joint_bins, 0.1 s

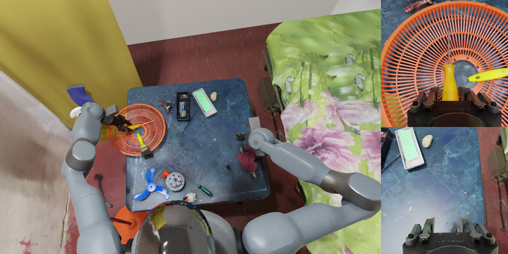R joints 4 15 -57 113 115 -33 44, 469 -325 165, 43 1 -90, 4 -100 0, 45. L joints -15 -65 100 -22 -64 -7 60, 641 275 36, 9 -40 -91, -98 -22 0, 41. Camera 55 -35 1287, 40 -3 -92, -11 -99 -2

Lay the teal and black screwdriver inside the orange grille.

128 128 128 128 128 128 128 113 123 132 129 118 130 131 126 102
